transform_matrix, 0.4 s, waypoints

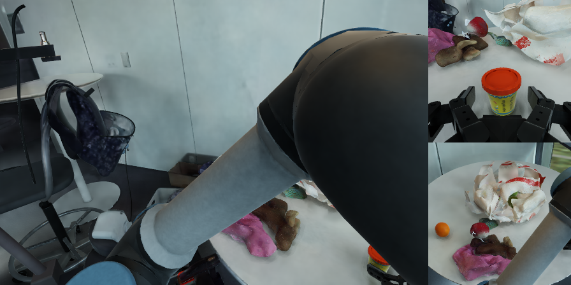R 564 -52 34, -2 95 -31, 100 0 -6, 73. Camera 106 -241 546, 32 84 -44, 92 -39 -9
matrix: 0.054 0.998 -0.016 0.564 0.308 -0.002 0.952 -0.052 0.950 -0.056 -0.307 0.034; gripper: 0.073

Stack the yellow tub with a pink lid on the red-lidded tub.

matrix: 0.056 0.998 -0.016 0.565 0.310 -0.002 0.951 -0.086 0.949 -0.058 -0.309 0.066; gripper: 0.075
